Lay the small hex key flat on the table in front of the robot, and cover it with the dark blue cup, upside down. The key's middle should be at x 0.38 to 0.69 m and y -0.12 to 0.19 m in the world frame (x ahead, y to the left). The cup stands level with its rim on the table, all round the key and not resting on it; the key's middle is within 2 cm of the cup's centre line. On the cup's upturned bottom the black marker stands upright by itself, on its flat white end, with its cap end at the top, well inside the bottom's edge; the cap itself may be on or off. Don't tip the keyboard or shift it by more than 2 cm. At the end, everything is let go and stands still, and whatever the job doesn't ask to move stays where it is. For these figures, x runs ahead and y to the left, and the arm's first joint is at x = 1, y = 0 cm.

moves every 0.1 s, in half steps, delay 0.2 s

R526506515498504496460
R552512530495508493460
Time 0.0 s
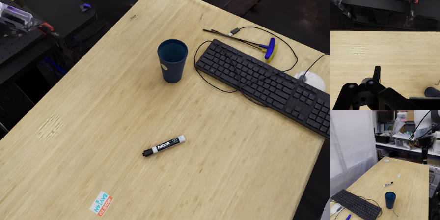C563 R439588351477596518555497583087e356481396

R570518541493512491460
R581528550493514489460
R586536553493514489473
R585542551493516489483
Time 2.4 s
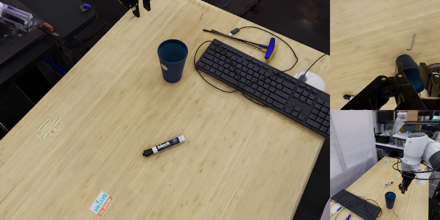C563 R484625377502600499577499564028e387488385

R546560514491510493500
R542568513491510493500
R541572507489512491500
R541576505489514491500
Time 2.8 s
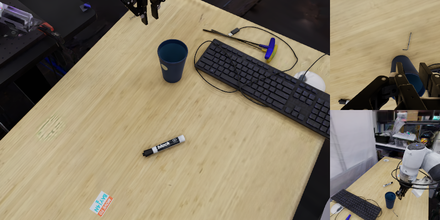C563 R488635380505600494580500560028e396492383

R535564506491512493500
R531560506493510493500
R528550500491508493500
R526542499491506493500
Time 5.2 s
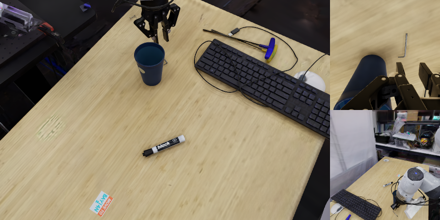C563 R495658382511598482587500550028e414506388

hold
R500504500
R500510500
R500516502
R500520502500498500500
R502522504
R502518504
R502518504
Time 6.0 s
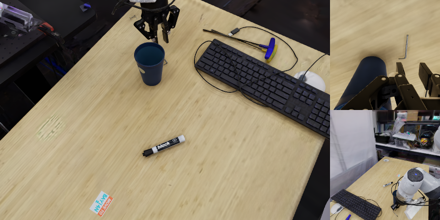C563 R495660382511598482587500550028e415507388

R502518504
R502518504500498500500
R502520504
R502520504
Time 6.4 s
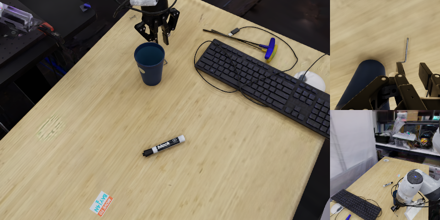C563 R495663382511598482586500551028e417509388

R504516501
R504516501
R504516501
R502518502500498500500
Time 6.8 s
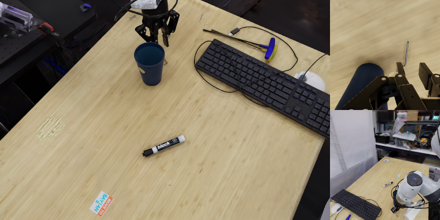C563 R495665383511598482586500551028e419511389

R502520502
R502522502
R502516502
R502516502
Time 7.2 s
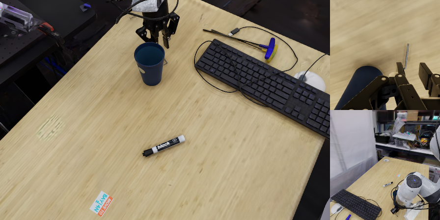C563 R495668383511598482585500552028e420512389

R502516502
R502518502
R502520500
R502522500
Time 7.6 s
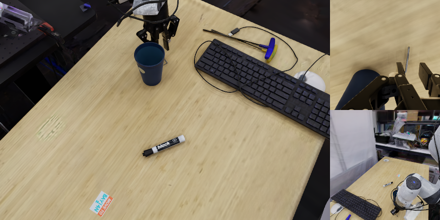C563 R495670383511598482585500552028e422514389

R502518500
R502514500
R502510500
R502508500
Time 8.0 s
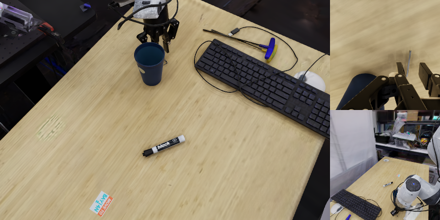C563 R495673383511598482585500552028e423516390

R502508502
R500508502
R500510502
R500510500
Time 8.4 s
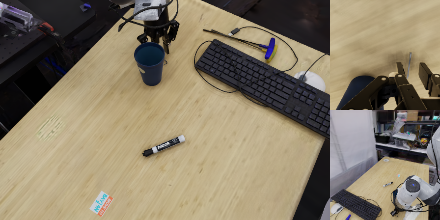C563 R495674383511598482585500552028e424517390

R502510500
R502510500
R502510500
R502510500
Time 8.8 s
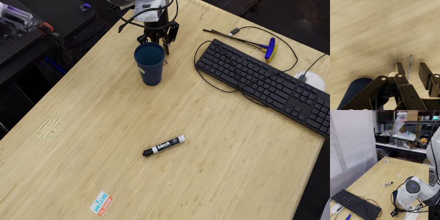C563 R495676383511598482585500552028e424518391

R500510500
R500512500
R500514500
R500516500
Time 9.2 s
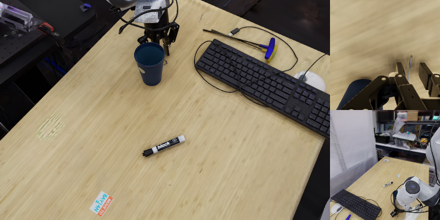C563 R495676383511598482585500552028e425519391

R500500500
hold
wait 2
R500500500500500500472
R500500500500500500472
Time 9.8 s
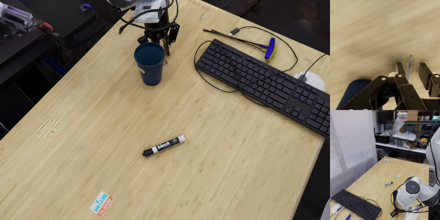C563 R495676383511598482585500552028e425519391

R500500500500500500474
R496502501500500500489
hold
hold
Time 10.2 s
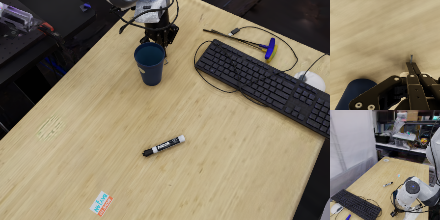C563 R496676383512598482585499552002e425519391

hold
hold
hold
hold
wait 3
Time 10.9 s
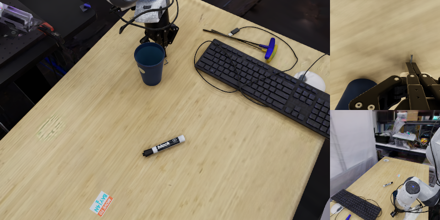C563 R496676383512598482585500552002e425519391

hold
hold
hold
hold
R475482511500506502499
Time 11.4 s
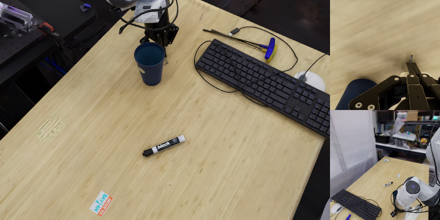C563 R496676383512598482585499552002e425519391

R452462522501514504499
R426450524501520504499
R406436524501524504499
R399422517498528502499
R422426508498522500499
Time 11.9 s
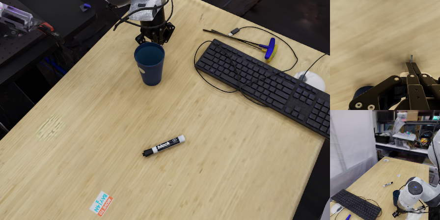C563 R491676385510598482588500547002e423517393

R423424496500522500499
R422424486500522500499
R414424475500526500499
R431434481500520500499
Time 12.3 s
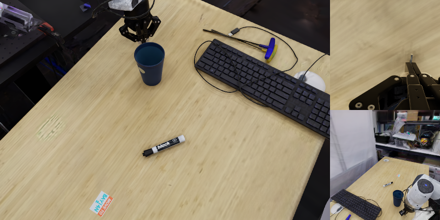C563 R479670387507598481593501537002e417509396

R432434473500522498499
R433434464500522498499
R427434453500526498499
R443442463500520498499
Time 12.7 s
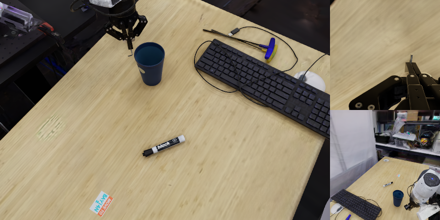C563 R469665382504598480597501526002e411503395

R446444457502520498499
R449448448502522498499
R447450434502524498499
R459454445502520498499
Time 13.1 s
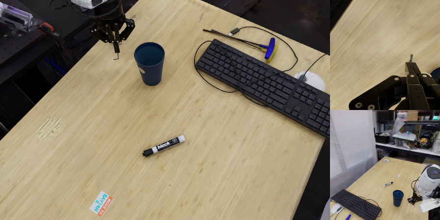C563 R460660375502598479599501515002e405498393

R461458436502520498499
R467464432502522498499
R465466420502524498499
R473470435502520498499
